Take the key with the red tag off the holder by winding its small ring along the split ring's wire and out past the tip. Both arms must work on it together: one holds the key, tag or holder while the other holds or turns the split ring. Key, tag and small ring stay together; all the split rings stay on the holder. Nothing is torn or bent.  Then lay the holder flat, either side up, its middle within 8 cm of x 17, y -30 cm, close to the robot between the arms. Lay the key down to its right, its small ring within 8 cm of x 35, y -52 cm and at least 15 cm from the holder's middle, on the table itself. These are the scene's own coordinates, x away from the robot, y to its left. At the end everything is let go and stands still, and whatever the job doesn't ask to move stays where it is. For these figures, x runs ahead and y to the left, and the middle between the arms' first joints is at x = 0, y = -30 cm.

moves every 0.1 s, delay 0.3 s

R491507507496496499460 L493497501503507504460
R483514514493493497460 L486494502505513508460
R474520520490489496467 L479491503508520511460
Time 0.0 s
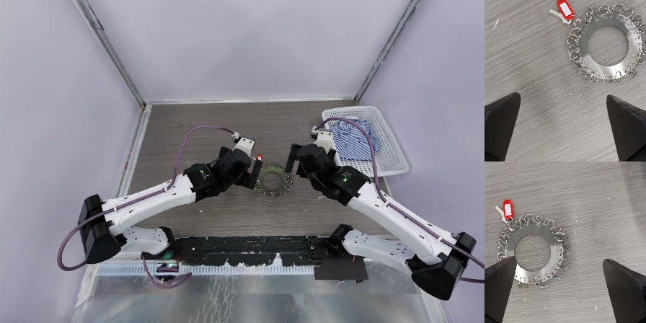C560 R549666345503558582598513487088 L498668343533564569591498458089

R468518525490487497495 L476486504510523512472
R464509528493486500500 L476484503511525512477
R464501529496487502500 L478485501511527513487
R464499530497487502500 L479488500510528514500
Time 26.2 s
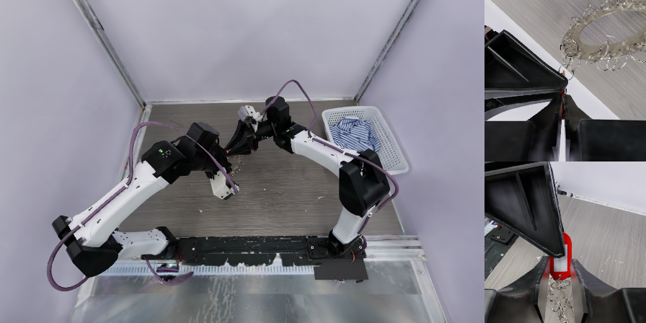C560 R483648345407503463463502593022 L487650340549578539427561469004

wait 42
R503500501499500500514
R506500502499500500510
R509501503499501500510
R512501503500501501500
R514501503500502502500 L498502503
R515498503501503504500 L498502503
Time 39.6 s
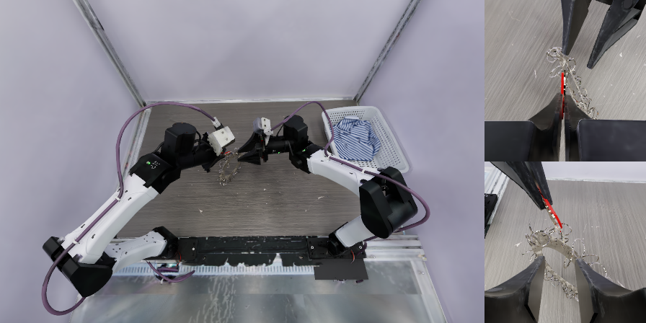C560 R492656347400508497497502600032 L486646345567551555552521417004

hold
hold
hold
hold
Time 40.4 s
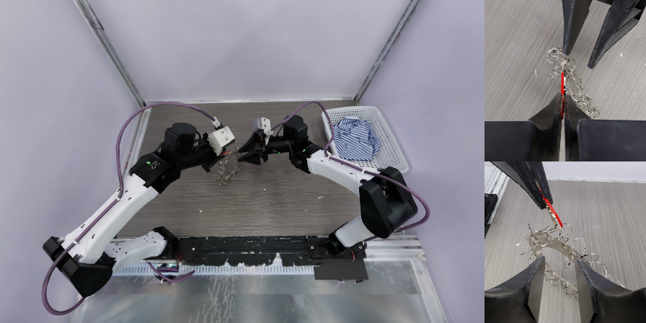C560 R492656347400508497497502600032 L486646345566551555552521417004

hold
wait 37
R497501501499498506481
R495502502499495512481
R492503502499493515485
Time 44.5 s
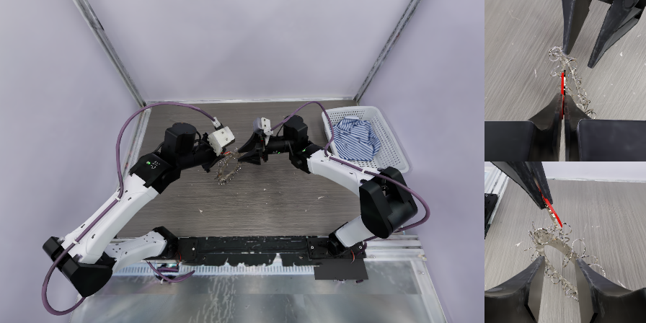C560 R492657347400508497497502600032 L486646345566551555552521417004

R489502503500492516500
R491497502501494513500
R492490500503495511500
R492489499504497508500
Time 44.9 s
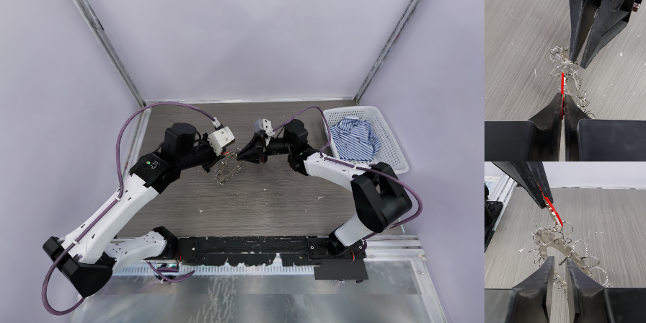C560 R491658346400502495495505600013 L486646345566551555552521417004

R491493499504497506500
R492499501502498504500
R493501501502498503500
R493501500
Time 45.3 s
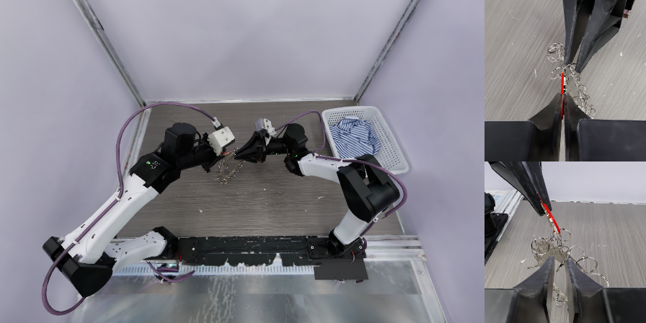C560 R489657347401492491490505599013 L486646345566551555552521417004

R494500499
R494501499
R494502500
R494502500
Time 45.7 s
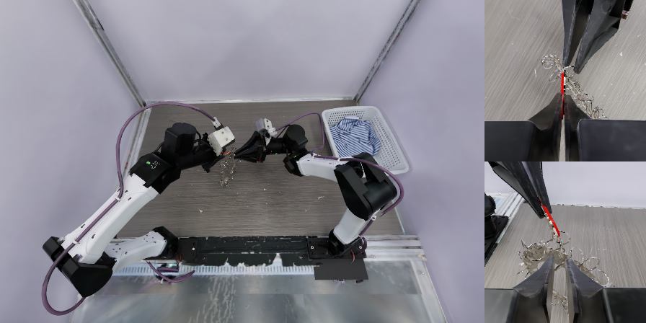C560 R489657347401490490490504599013 L486646345566551555552521417004

R496501501
R497498501
R499496501
R499496501
